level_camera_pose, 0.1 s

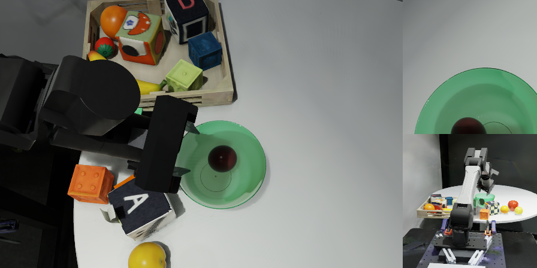R -25 424 175, 80 60 3, -24 35 -90, 56. Camera 543, -1 90 43, 100 1 0
R494606294580560503476535410056

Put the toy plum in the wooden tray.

R502612293578562507478537410057
